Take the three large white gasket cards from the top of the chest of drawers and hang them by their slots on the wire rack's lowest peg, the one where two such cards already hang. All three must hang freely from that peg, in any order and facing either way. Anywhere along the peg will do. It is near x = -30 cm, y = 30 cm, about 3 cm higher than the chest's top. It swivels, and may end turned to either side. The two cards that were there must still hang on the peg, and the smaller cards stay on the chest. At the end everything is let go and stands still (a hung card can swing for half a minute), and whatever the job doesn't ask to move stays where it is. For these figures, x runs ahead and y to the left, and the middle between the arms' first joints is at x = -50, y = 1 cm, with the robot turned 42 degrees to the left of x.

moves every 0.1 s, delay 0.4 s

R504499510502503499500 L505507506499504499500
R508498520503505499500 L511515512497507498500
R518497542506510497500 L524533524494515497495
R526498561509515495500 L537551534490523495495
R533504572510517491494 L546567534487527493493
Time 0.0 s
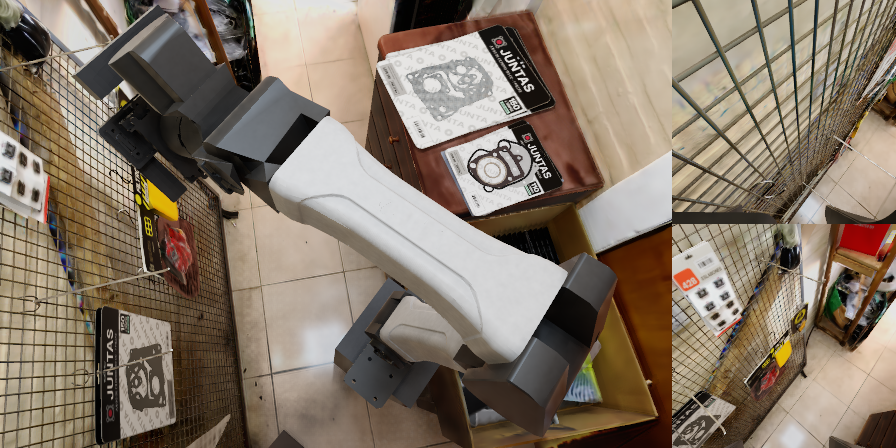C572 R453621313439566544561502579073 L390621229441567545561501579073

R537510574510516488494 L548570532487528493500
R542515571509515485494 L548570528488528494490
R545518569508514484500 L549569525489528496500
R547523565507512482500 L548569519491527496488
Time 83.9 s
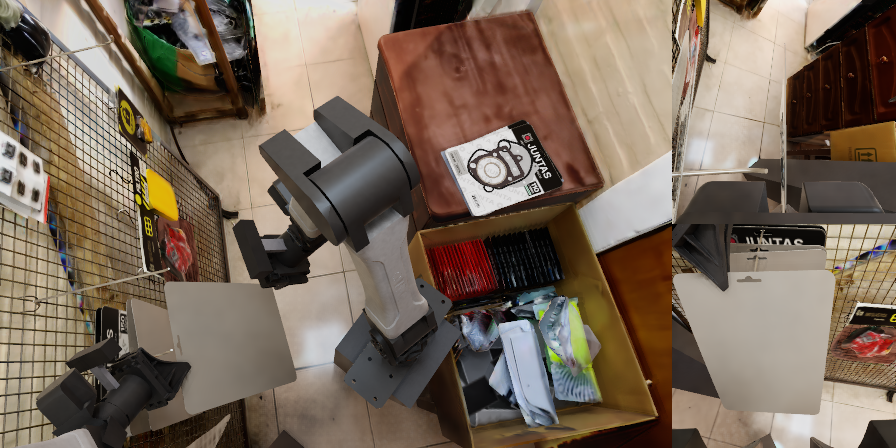C572 R470706291436569467461508592040 L433711251527570567582447523002

L497495500
L497496500
L497496501
L498496502
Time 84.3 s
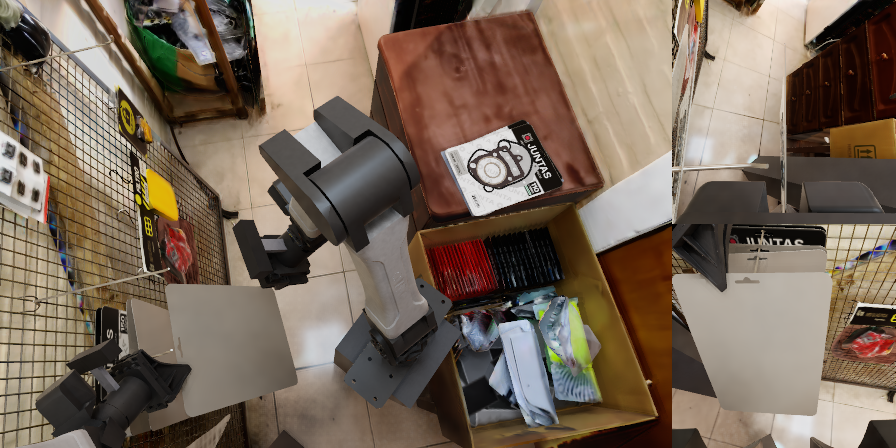C572 R470706291436569466461508592040 L434711251528570566581446522002

L498496503
L498496503
L498498502
hold
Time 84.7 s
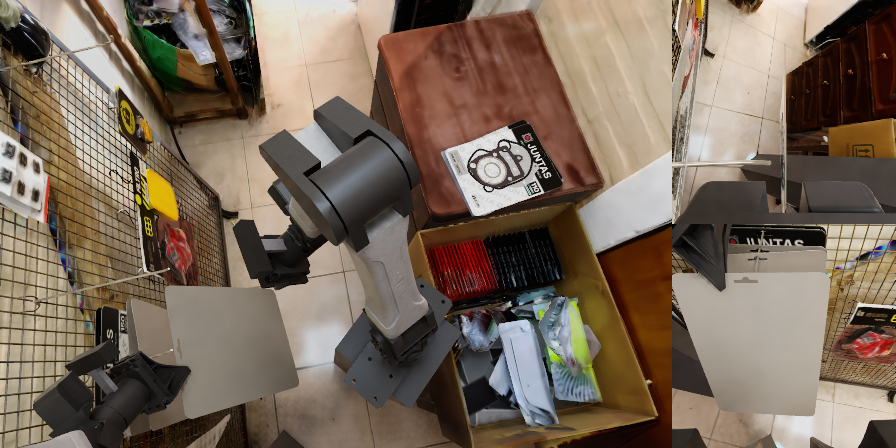C572 R470706291436569466461508592040 L433711250528570566581446523002

hold
hold
hold
hold
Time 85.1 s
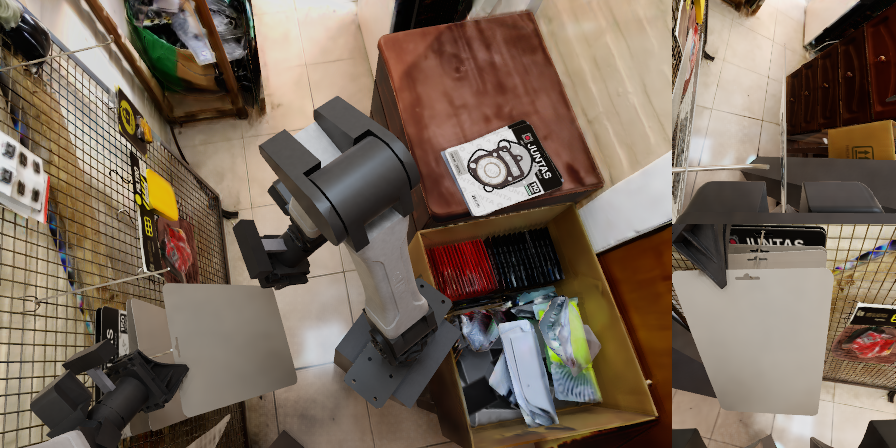C572 R470706291436569466461508592040 L433710251528569567581446522002

L499501499
L497502499
L495503498
L495504498
L496505497
L498507496
L499509495
L501512494498501498498
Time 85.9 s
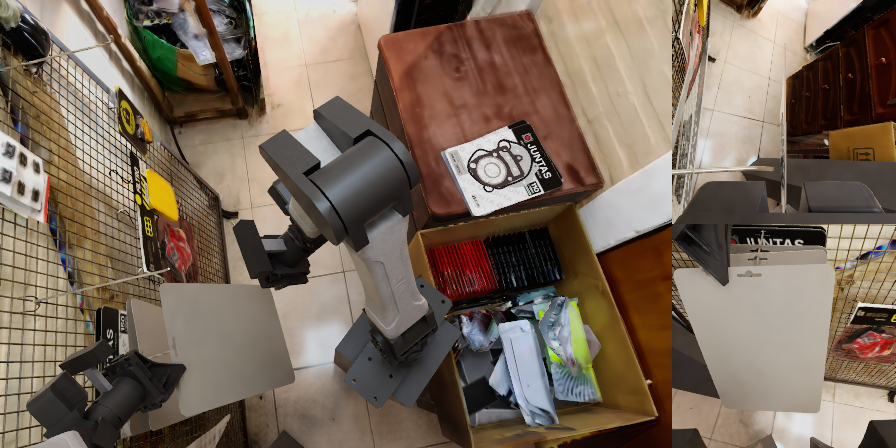C572 R470706291436569466461509592040 L431710251527569567581446523002

L502515494498501498498
L503516493497500498498
L502515493497499499498
L500513493497499500498
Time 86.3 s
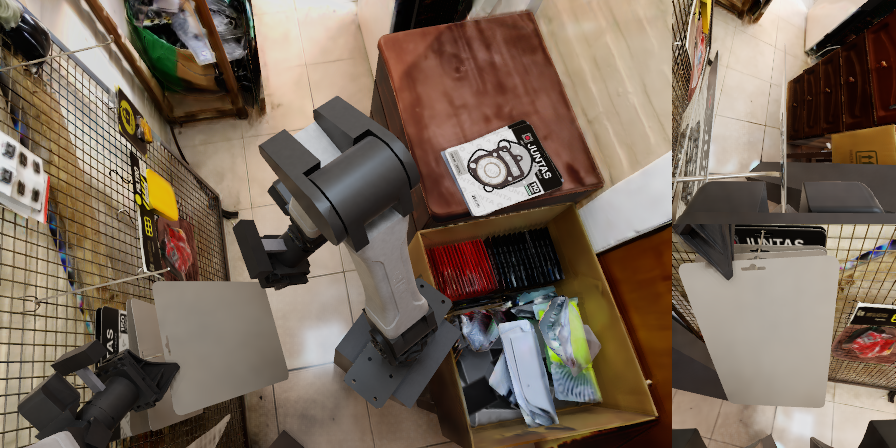C572 R470706291436569466461509592040 L429709252527568568582446521002

L499512494497499500498
L499512495497499500498
L499511495497499501498
L499511494497498501498
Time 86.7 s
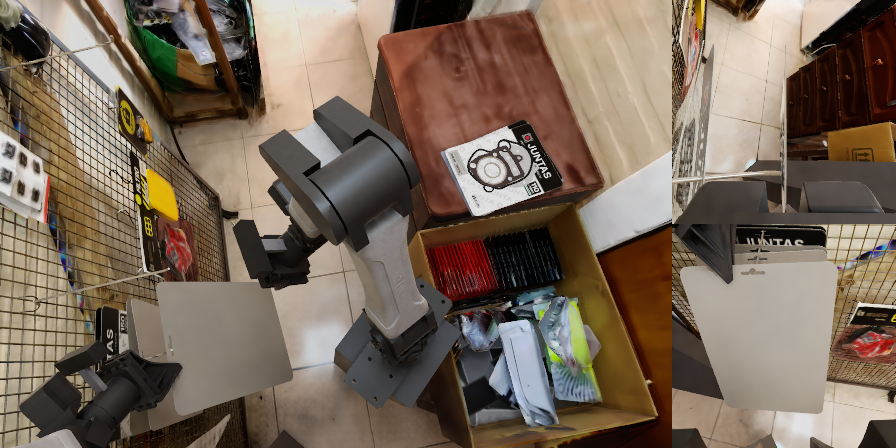C572 R470706291436569466461509592040 L430711251529567568581445520002

L499510494497498501498
L499506497
L500503499
hold
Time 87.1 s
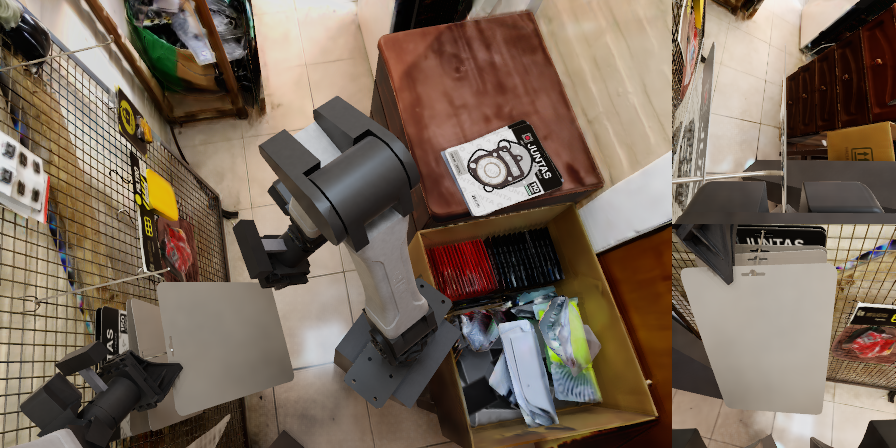C572 R470706291436569466461509592040 L430712251529567568580444521002

hold
hold
hold
L500501499499500502498
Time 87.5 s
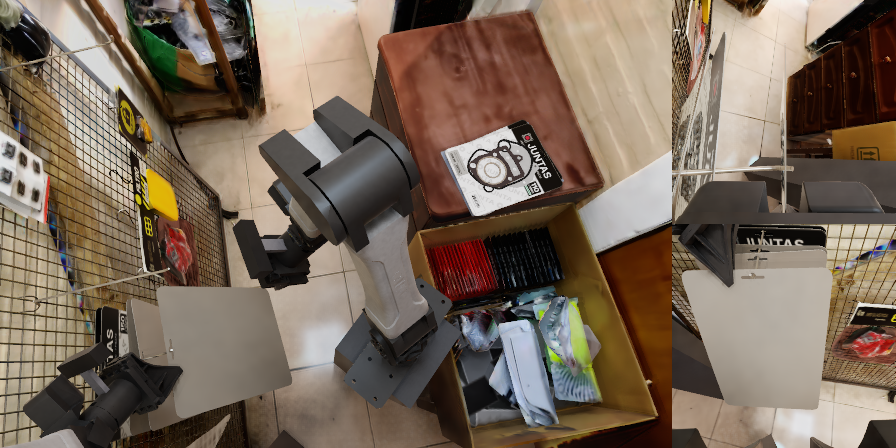C572 R470706291436569466461509592040 L429714250528569567581446523002

L498503499498500505498
L493506497496500511498
L489507497494501517498
L484505497491502526498
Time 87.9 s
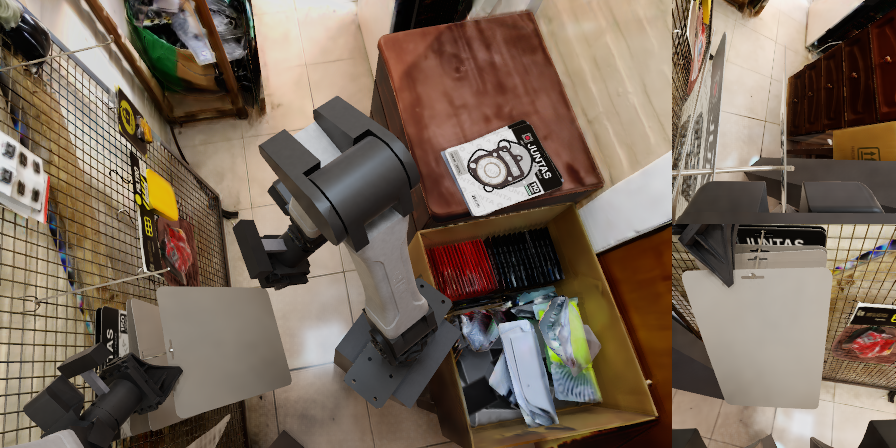C572 R470706291436569466461509592040 L429714250527569567581446523002

L478502497489502533498
L474500495489501534498
L471499494489500533498
L473498494491499527498
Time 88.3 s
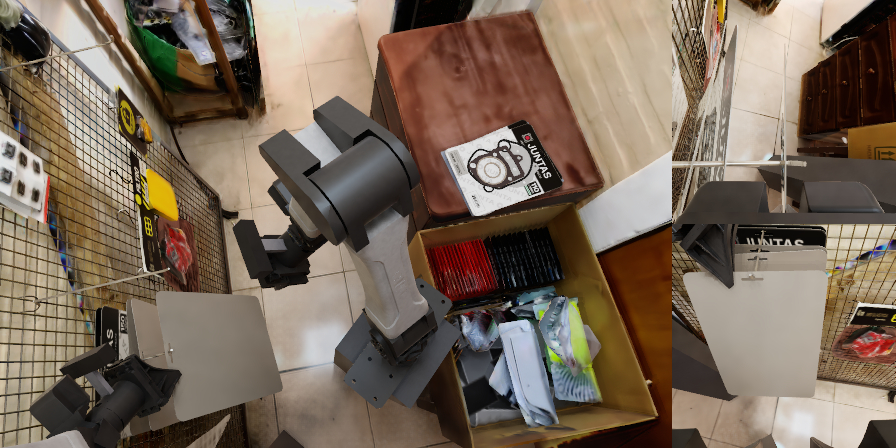C572 R470706291436569466461509592040 L428716249520575564585455526002

L478497494492499521499
L484496495495499514499
L489496496496499509499
L493496497497500506499
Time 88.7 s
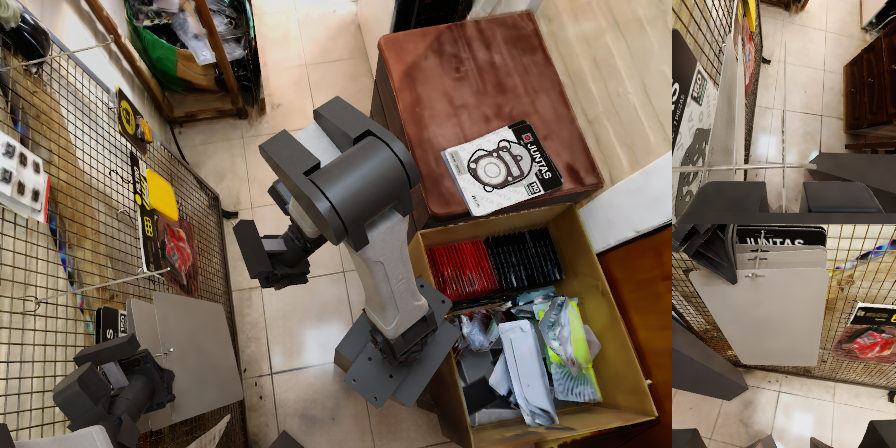C572 R470706291436569466461509592040 L423718248496583555596487526002

L495496498498501504499
L496496498498501503499
L497496498
L499496500
